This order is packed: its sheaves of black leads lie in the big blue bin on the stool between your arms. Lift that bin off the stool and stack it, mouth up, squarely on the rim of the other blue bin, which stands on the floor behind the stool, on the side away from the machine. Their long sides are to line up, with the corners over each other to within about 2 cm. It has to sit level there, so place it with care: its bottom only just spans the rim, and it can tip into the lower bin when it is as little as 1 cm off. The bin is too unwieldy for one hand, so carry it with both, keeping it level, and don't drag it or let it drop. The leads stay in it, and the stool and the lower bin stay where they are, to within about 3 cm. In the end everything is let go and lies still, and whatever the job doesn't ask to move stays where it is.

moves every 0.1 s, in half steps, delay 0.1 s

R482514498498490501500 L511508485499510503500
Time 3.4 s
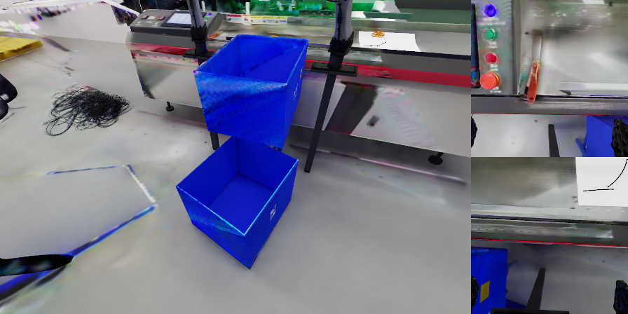C545 R641552565516588545594501465094 L463552659518587545593501462094

R463526497497478499500 L523518470498522505500
R442544495496464500500 L537530451497536508500
R429544493496454495500 L546528437500548511500
R428542492500448494500 L549524434504554509500
R431542495500446494500 L547522434506556509500
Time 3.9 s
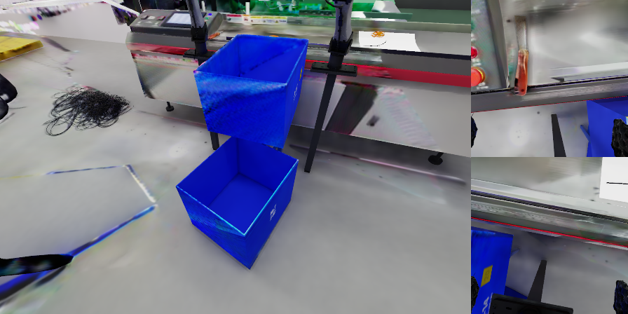C545 R633560564507590542598501481094 L468559653520590538585502448094

R439542498499448496500 L544526438503556507500
R440540500500446496500 L544526442503556507500
R442536501501446497500 L545526444504558505500
R442534501501444497500 L545526444504558505500
R442530501502444499500 L543524445503560503500
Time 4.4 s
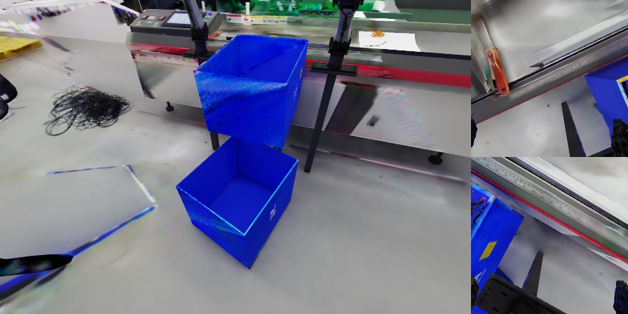C545 R621569562496592538599498515094 L475566641524593528563507423094

R441528502502444499500 L543522445503560503500
R442526499503444501500 L541522445503560501500
R442524499503444501500 L540522444503560501500
R445522496503444501500 L538520444502560499500
R443522497501444502500 L536520445500560500500
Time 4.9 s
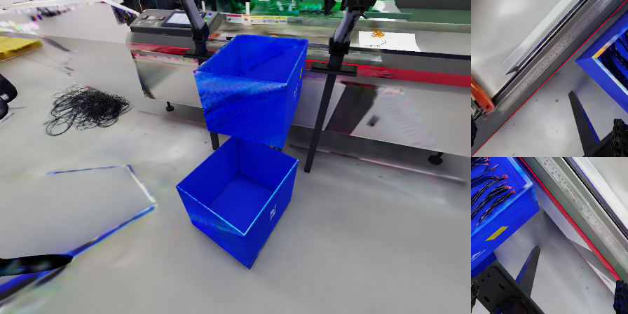C545 R611576562485593532588498548094 L482572631527594519532509406094

R444520494501444502500 L534520444500558500500
R444518494501444504500 L533520442500560500500
R443518492501444504500 L531520441500560500500
R443518490500444504500 L526520440499560498500
R442520488497444503500 L524520441499558498500
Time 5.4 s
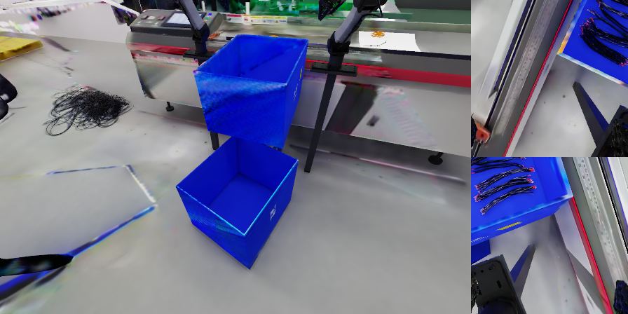C545 R602580561476594526566496575094 L487578622528596508497509400094

R444520488495444504500 L522518440499558498500
R445520485495444504500 L521516438497560499500
R444520483495446504500 L518518437497560499500
R444520479495444504500 L516518438495560498500
R443518475495444504500 L514520437496560500500
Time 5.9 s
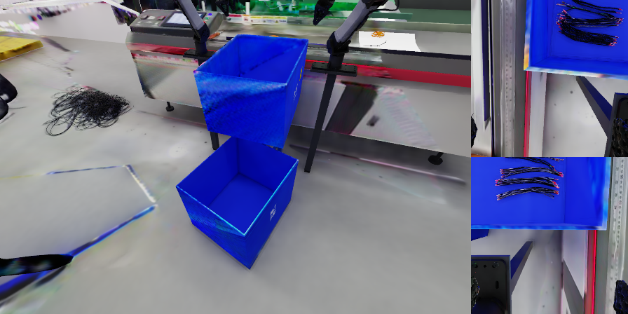C545 R593583560471594515536497593094 L491582613526597499463509408094

R446518472495444504500 L509520436495560498500
R447518469493444505500 L507520435494560500500
R449520464493446505494 L503520437494558500494
R451520461493446503494 L502520435494558500494
R451520457493444503490 L498522434492560501490
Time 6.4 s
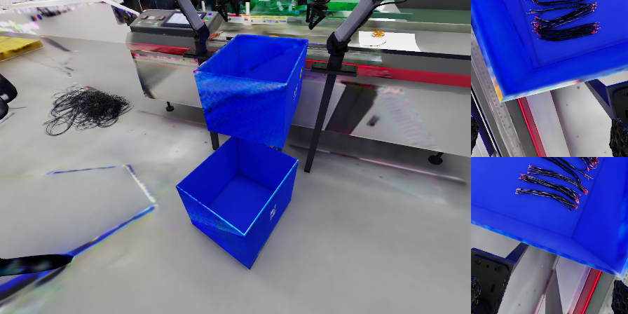C545 R584587556469595503502498600090 L492587604522597490433508426090

R454520454493444503493 L494522436492560501493
R457522450491446504491 L490522437492558501491
R460522447491446504494 L488522436490558502494
R465522443491446504490 L483522436490558502490
R469520441491446504493 L479522435490560502493
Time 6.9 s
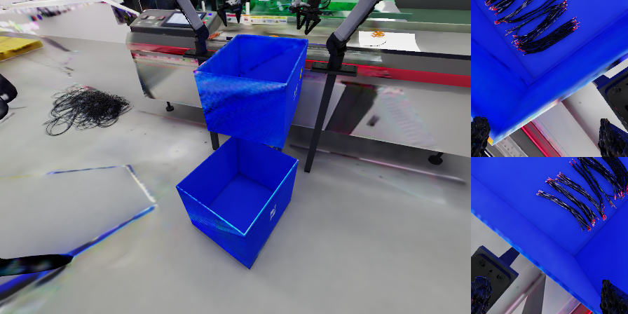C545 R575591549471595490468500595075 L492591594516597484411506454075

R473522437491444504491 L475522437489560504491
R475522435488444503494 L472522438489560504494
R479524431488444503490 L468520440488558503490
R483524429488446503493 L464522441489558504493
R491524426487446501491 L460522442489558504491
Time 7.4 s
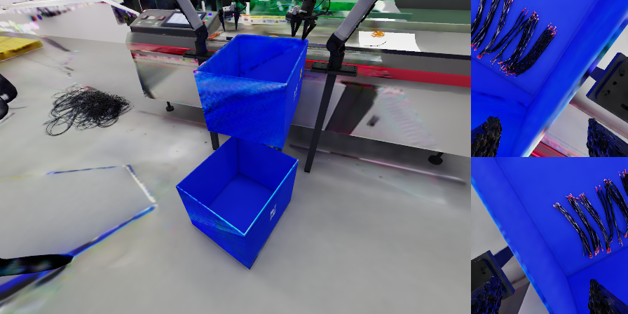C545 R570595540476595480437500578059 L489596585506597478401504488059

R496524429487448501494 L459518445488556503494
R500516444489462500500 L467512459488542503500
R504514449489466500500 L466508464488536503500
R505512453489470500500 L468506467488534503500
R508514450489470498500 L463506465489534504500
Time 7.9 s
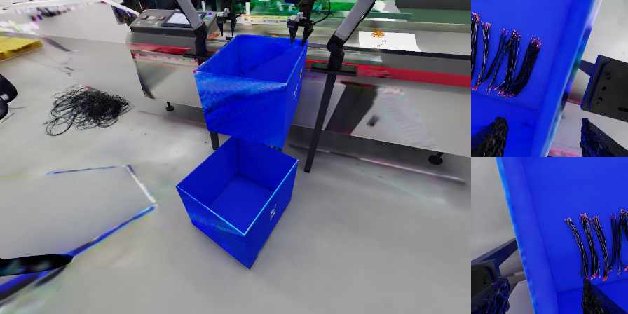C545 R568599531482595474419500558052 L485600579499597476401503516052

R510514453488474496500 L464504469489530504500
R510512460488476496500 L468504472489526504500
R511510463488480496500 L469502476489522504500
R513510463488480496500 L469502476489520504500
R515508462488480496500 L467502476490520506500
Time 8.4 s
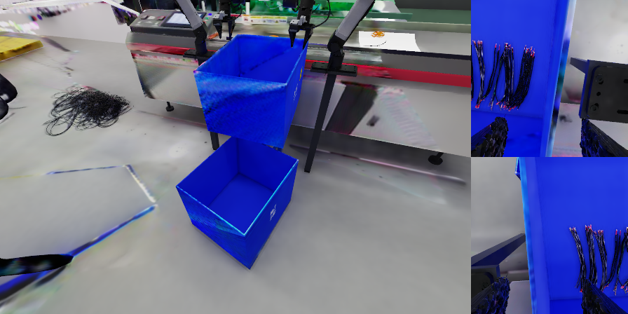C545 R568601527486595471411501546052 L482602576495597475405503531052

R515508462488482496500 L467502476490520506500
R514506469488486496500 L470500479491514506500
R513504473488492496500 L474498482491510506500
R511502479490494495500 L477496485491508506500
R513502478490496495500 L478496487491506506500
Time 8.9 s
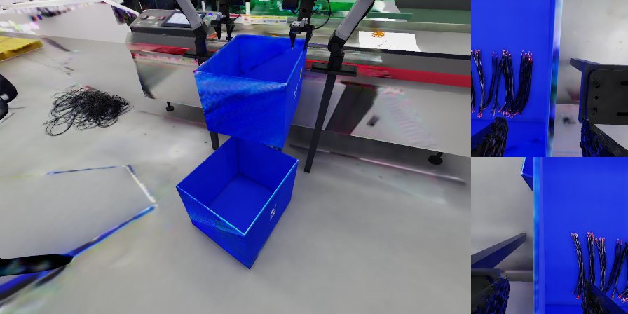C545 R568602524487594469408501540052 L481603574493597475407503537052

R513502478490496495500 L478496487491506506500
R513502478489496494500 L478496487491504506500
R512500482492496495500 L479496489493504505500
R512500487492498495500 L482496492496502506500
R512500491494498496500 L483498496497502508500
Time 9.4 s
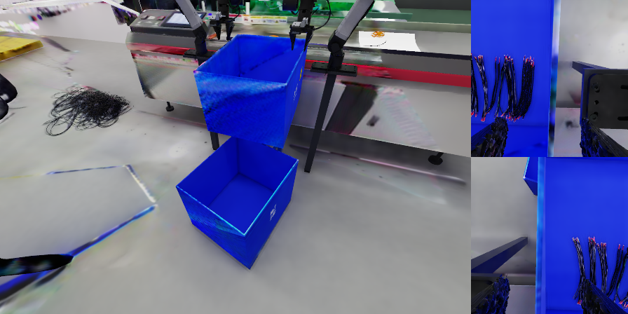C545 R568602523488593467408501538052 L480602573493596472408505539052

R512500493496500495500 L487500499498500507500
R511500496 L490500502
R508500499 L494502502
R504500500 L497502503
hold
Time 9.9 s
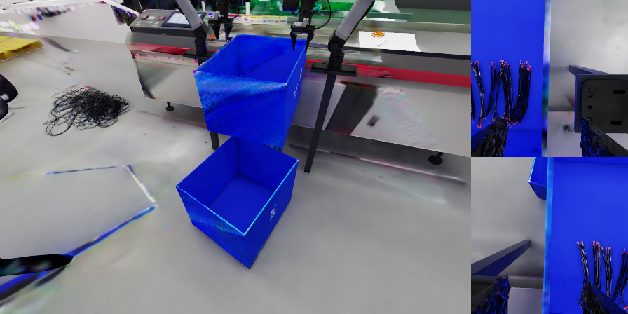C545 R569602521490593464407504537052 L478602573490595471408503540052

hold
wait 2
R500520500 L504520500
R502540499 L506540498
R498564501 L510566498
R483574507503500507500 L523576498500500494500
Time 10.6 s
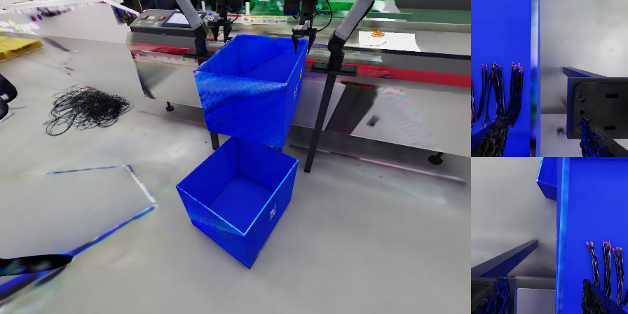C545 R573606520494593463408509537052 L475606573486595471408498540052

R474554510504500511500 L531556497500500489500
R466544511505500513500 L537546496500500485500
R464538512507500517500 L537540496500500483500
R469536510505500513500 L532538498500498485500
R473530508505500513500 L530532499499498487500
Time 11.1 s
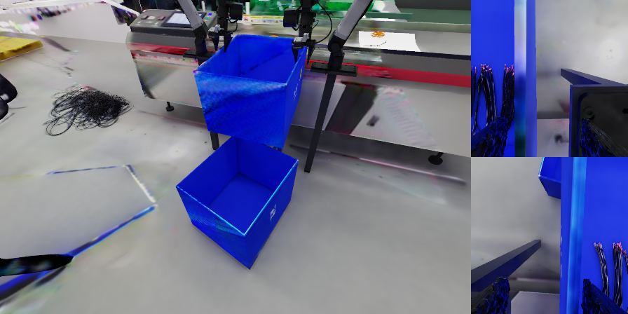C545 R574617520495593463408510537052 L475617573485595471408497540052

R471516509505500513460 L532518498499498487460
R473508508504500511460 L528510500500500489460
R477502507504500509468 L525504499500500489468
R496502500500500500487 L508504505504500499487
R501502497499500498493 L503504507506500500493
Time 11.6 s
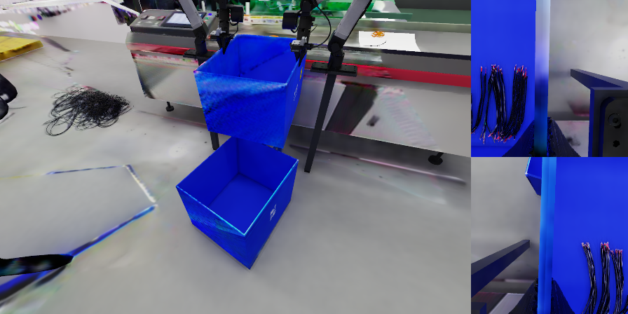C545 R570620521489593465407504537007 L478620572490595469408503540007

R501502497499500498493 L503504507506500500493
R499500498499500498493 L503504507506500500493
R499492498 L503494507
R499484498 L503486507
R499470498 L502472506
R499458496 L502460506
R499450496 L501452504
R497446493 L498448501
R494454491 L497456497
R494460490 L496464495
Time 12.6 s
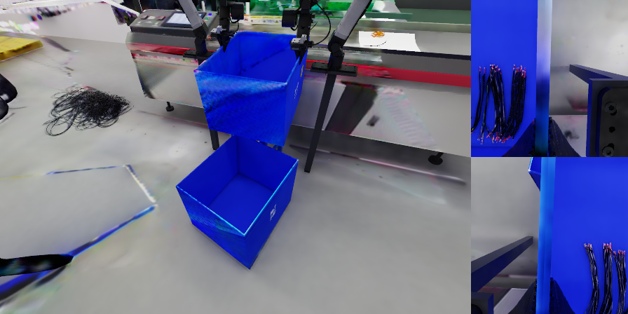C545 R570617522492594466408506538007 L479617573490595472408502540007

R496466491 L498470494
R496468491 L498472494
R496468491 L498472494
R496468491 L498472494
R497472493 L499478496
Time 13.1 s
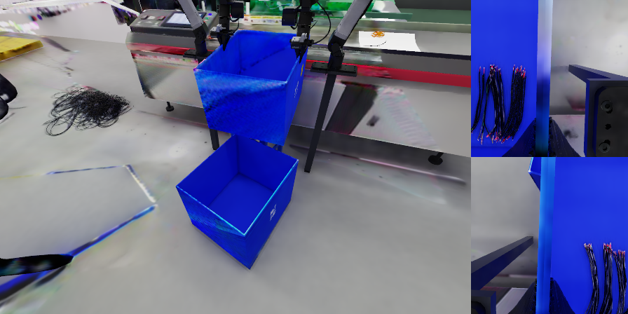C545 R570616522492594466408506538007 L479615572489595472408502540007

R495482493 L497486499
R495490493 L497494499
R495494493
R495496493
R496496495
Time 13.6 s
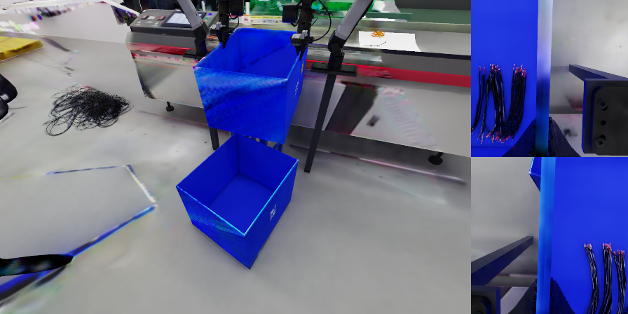C545 R570613522492594466408505538007 L479613572490595472408502540007

R496498495
R496498495
R496498495
R497498497
hold
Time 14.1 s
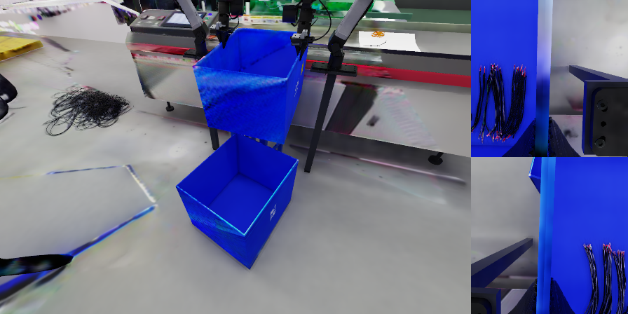C545 R570613521491593465408505538007 L478613572490595472408502540007

hold
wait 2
R494500491 L498502494
R492500484 L495502487
R486500469 L489502472
R482500460 L485504463
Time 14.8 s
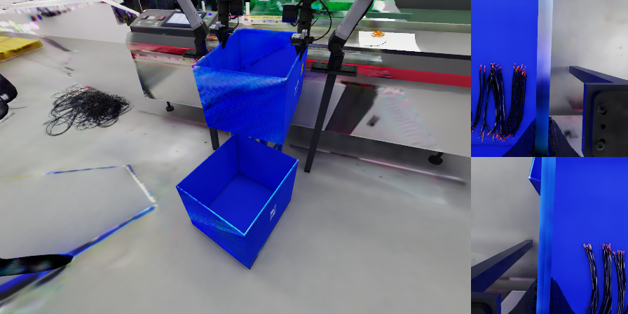C545 R569613519491593465408505538007 L478612570490595472408502540007

R477502447 L480504450
R473502437500502500493 L477508442498500501493
R469502426 L476510434
R467504421500504500493 L475512430
R470506439 L480512448
